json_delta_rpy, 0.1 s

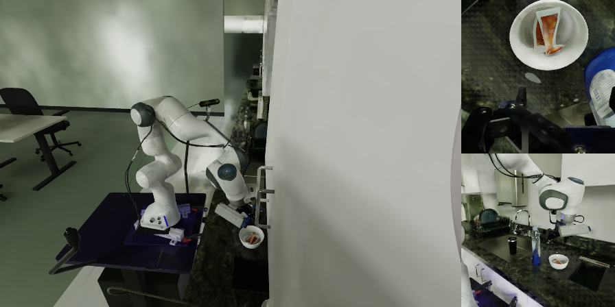R 452 -203 157, 27 31 -91, -75 66 -1, 87. Camera 388 -977 902, -2 88 -47, 100 3 0

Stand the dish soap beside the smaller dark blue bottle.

{"arm": {"position": {"x": -9.5, "y": 17.8, "z": 14.5}, "rotation": {"roll": 1.3, "pitch": -1.5, "yaw": -1.8}}}
